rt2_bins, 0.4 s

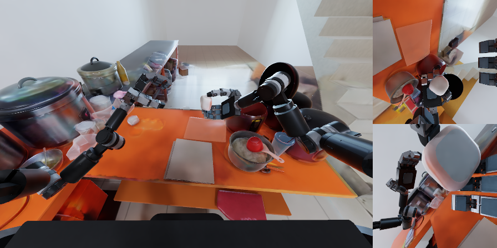R 642 -109 324, -4 96 26, 0 -26 96, 40, tips -105 -54 139, -125 -130 133, -89 -136 131, -56 -142 123. L 580 115 371, -5 -79 -61, 100 -2 -4, 114, tips -111 43 144, -160 173 129, -136 196 129, -107 213 121. Base. Camera 37 1 686, 75 0 -66, 0 -100 0

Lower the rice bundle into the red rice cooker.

0 168 69 150 39 112 148 168 128 128 128 128 128 127 128 128 128 128 128 128 123 145 127 129 129 129 1 128 128 128 128 128 128 128 128 128 128 128 128 128 128 129
